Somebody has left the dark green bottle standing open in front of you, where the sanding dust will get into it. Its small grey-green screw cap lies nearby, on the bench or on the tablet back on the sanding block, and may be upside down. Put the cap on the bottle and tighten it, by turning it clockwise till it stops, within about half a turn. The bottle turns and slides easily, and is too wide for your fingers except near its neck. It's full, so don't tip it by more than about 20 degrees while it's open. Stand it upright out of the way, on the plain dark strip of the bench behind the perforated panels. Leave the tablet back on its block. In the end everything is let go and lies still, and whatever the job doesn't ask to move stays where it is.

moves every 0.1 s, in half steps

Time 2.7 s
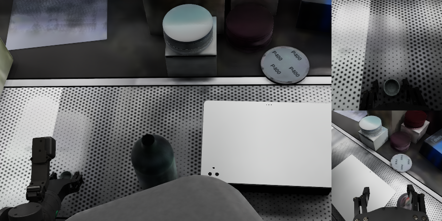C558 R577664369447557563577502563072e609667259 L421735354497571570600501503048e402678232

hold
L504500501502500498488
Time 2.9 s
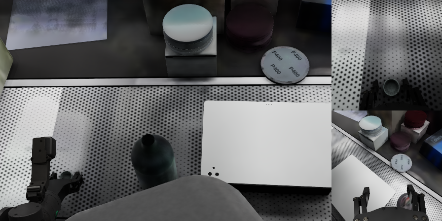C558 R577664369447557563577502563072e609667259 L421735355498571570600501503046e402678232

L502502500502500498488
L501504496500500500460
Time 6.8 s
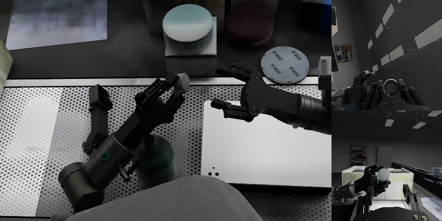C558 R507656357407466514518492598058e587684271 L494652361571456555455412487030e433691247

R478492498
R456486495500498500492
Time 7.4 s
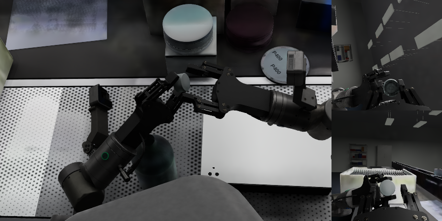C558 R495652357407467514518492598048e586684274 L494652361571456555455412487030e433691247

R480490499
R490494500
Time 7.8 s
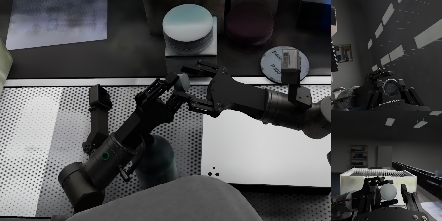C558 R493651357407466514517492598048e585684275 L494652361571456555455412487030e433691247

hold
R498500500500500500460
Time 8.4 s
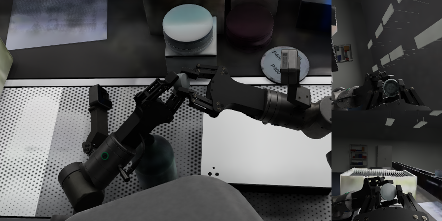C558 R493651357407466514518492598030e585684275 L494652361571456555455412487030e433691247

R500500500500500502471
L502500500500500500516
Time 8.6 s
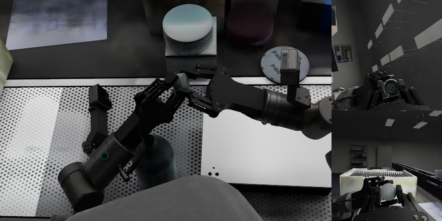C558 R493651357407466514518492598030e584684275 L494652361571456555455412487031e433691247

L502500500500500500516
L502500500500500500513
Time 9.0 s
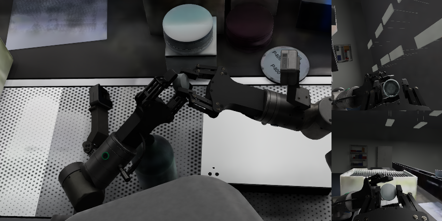C558 R493651357407466514517492598030e584684275 L494652361571456555455412487044e433691247

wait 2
L489508492
L478514484
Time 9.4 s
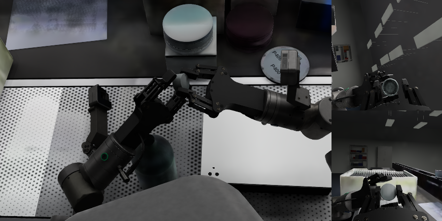C558 R493651357407466514517492598030e584684275 L493653360571455555455412486044e432691246

R498506500499498492490 L460534471504494511500
R496512499497496483490 L447546461511488520500
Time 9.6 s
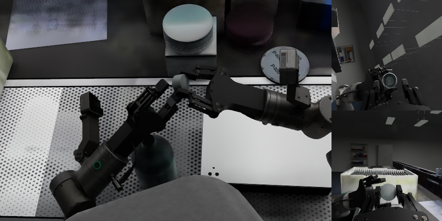C558 R492652357406469513516493598030e586684276 L489656357571457556460410482044e430691242

R492524499495492467490 L445558461522478538507
R488534500493490454490 L451562466534470556507
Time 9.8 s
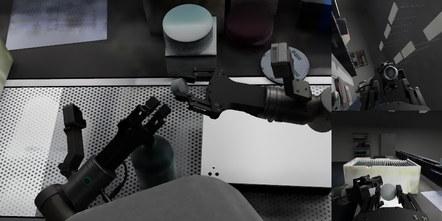C558 R491655357402483511512494599030e589681279 L484662353573464558479407469048e426691236

R488536500494488448490 L452560470541470563509
R488538498495486444490 L454562470542470567506
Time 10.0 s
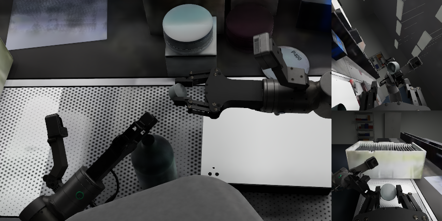C558 R490660357400502507506496600030e594676285 L479668351574472562506412453053e421689231

R488538498497486443490 L456564471543474572508
R488538498499488443490 L458562469543478574506
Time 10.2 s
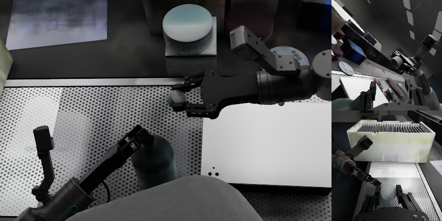C558 R489665357403523501501497600030e597671293 L474675348574482565534427441058e415686225

R488538500499488443490 L458564471543484574509
R488536500501488443490 L461564467541488573506
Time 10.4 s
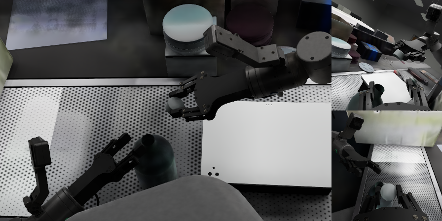C558 R488670356410543497496499600030e597665301 L470681346573492568556450433063e410683221

R489532502502488448490 L460564469539490573508
R491530503504490450490 L464560472537494571506
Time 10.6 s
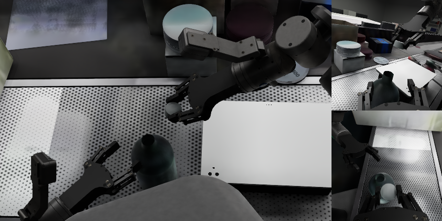C558 R487674356420560493491500600030e595660309 L465687343572501570568479430068e405679217

R493520505504494464490e490436561 L473544479524498550505
R493508503503494478490e497446542 L482530483515500531500
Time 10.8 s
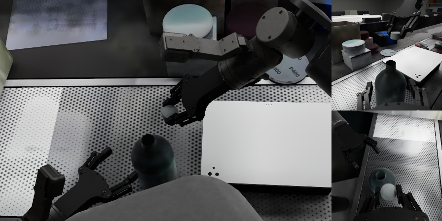C558 R486675356427568492489500599030e594654315 L463691341571507570571496429070e403676215

R505508507502498486490 L491516491508500515500
R503502505 L497508495
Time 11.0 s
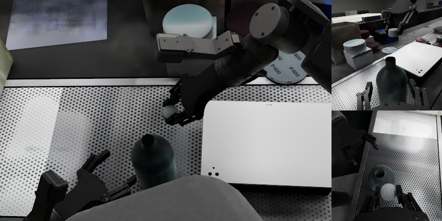C558 R486676356429570491488500599030e594652317 L462692341571508570571500429071e402676215

R503502505
R504502503
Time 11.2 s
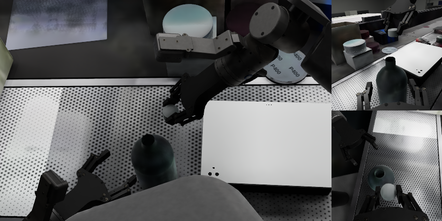C558 R486676356430571491488500599030e594652317 L462692341571509570571500429071e402675215

R502502502
hold
hold
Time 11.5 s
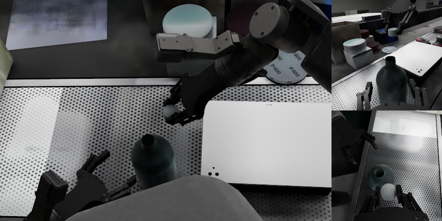C558 R486676356430571492488500599030e594651317 L462693340570509570571500429071e402675215

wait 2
R496506501500488500490 L511504508
R492512501500476500490 L523508518
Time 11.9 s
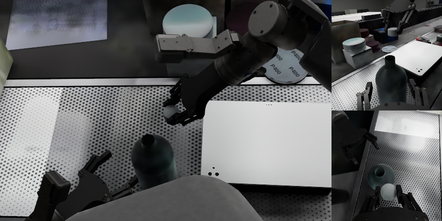C558 R486677356431571487482500598030e592651318 L464694341570509570571500429071e403676216

R486520500500458500490 L543510535
R482524499500440500490e448442561 L555514547
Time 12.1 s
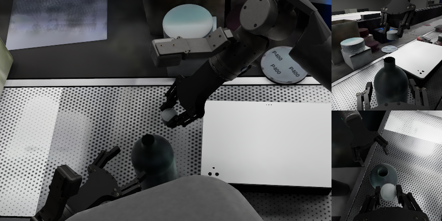C558 R484679355434570474464500593030e588648322 L468695345570510571571500429071e405679219

R483516503500452500490e458420558 L555510549
R494508511503470496490 L549508548
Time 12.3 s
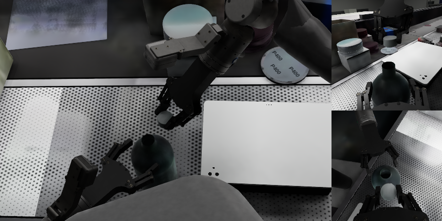C558 R483681356439570464450500586030e584640328 L474697350570509570571500429071e408682224

R497504506502486498490 L535504536
R499502504 L523500524
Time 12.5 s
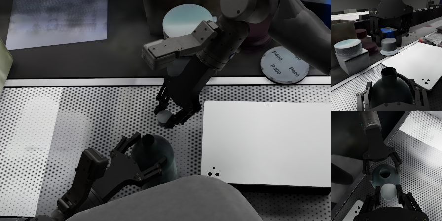C558 R483681356441571463447500585030e583637329 L477697353570509570571500429071e410684227

Re501480504 L510500514
Re501480504 L503498507
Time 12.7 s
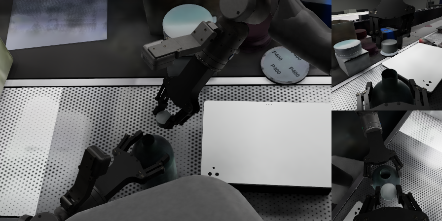C558 R483681356440571462447500585030e583635330 L478697353570509570571500429071e411684228

hold
hold
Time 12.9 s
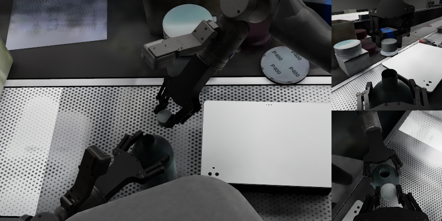C558 R483681356440571463447500585030e583635330 L478697353570509570571500429071e411684228

hold
hold
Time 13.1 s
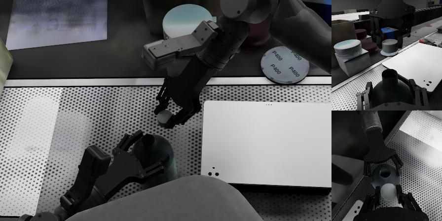C558 R483681356440571462446500584030e583635330 L478697354570509570571500429071e411684229

hold
hold
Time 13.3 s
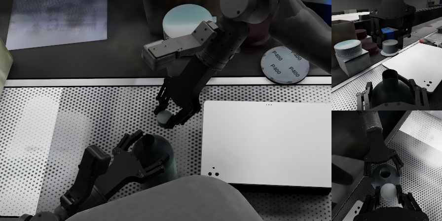C558 R483681356440571462446500584030e583635330 L478697354570509570571500429071e411684229

hold
hold
hold
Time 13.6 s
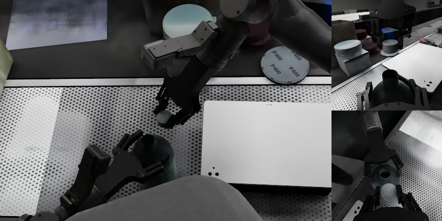C558 R483681356440571462446500584030e583634330 L478697354570509570571500429071e411684229

L500500500500500500460
L500500500500500500460
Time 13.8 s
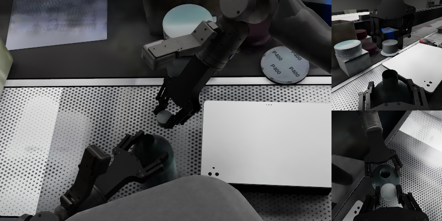C558 R483681356440571462446500584030e583634330 L478697354570509570571500429064e411684229

L500500500500500500460
L500500500500500500460
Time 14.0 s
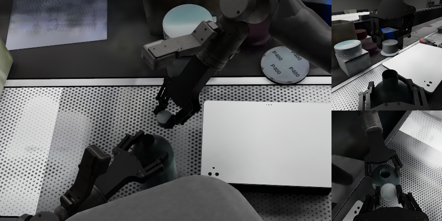C558 R483681356440571462446500584030e583634330 L478697354570509570571500429063e411684229

L500500500500500500460
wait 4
R491502492
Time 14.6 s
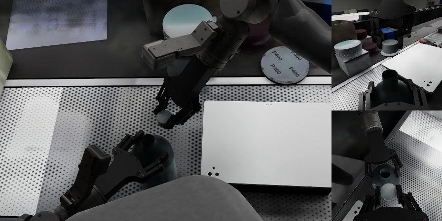C558 R483681356440571463447500585030e583634330 L478697354570509570571500429063e411684229

R480506485
R466512470
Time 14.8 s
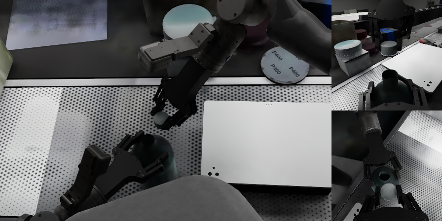C558 R480682355440571463447499585030e583635330 L478697354570509570571500429063e411684229

R454518458e485492508
R463522464e487488508
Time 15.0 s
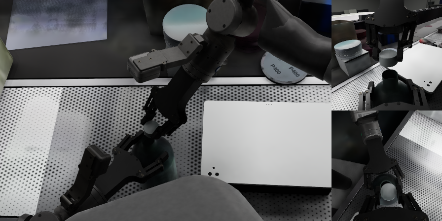C558 R476684351440570463447500585030e582634331 L478697354570509570571500429063e411684229

R481522479
R491522491
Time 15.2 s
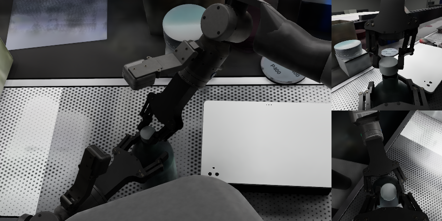C558 R474686350440571463447499585030e581634331 L478697354570509570571500429063e411684229

R495524493
R499522496
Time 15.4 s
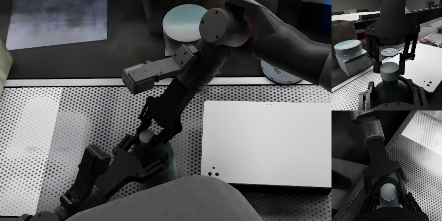C558 R474688349440571462446500584030e580634331 L478697354570509570571500429063e411684229

R500520498e497488504
R501512496500512500490e519486495
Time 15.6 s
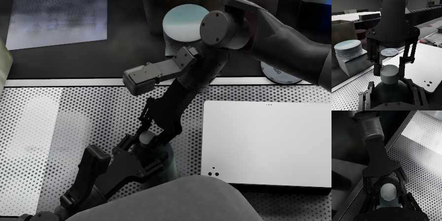C558 R474688349439570463448499586030e581634331 L477697354570509571571500429063e411684229

R505510493500524498490
R504510490500548498490
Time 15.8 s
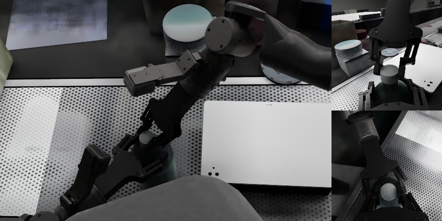C558 R473688350434570472460499592030e586633329 L477697354570509571571500429063e411684229

R504510490498566498490
R504510488498572498490
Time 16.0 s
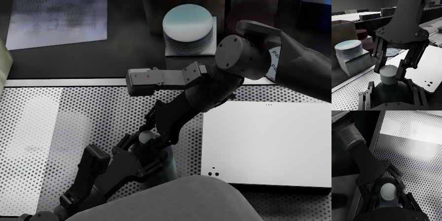C558 R473688350429570491487499599030e593636324 L477697354570509571571500430063e411684229

R502510486498574498490
R500510486500574498490e514586454
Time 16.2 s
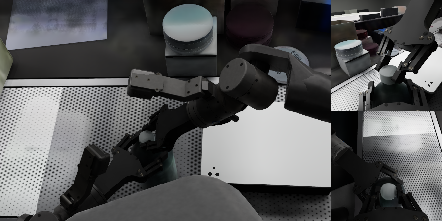C558 R473689351430570510513499599030e596641320 L477697354570509571571500430063e411684229

R500510486498576500490e487610457
R498510488498584500490e458620461
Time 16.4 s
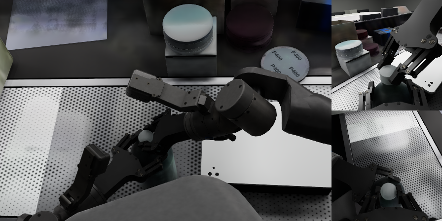C558 R473688351433570525534498594030e595648317 L477697354570509571571500430063e411684229

R500512488496592499490e424624468 L503500496
R506512487496602499490e393628473 L505502495
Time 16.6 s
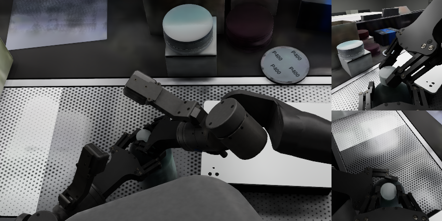C558 R472689352439569539552498585030e591654317 L476697355569509572572501430062e411684229

R510512485494610499490e387460585 L509504493
R519512485492600497490e381334635 L511504492
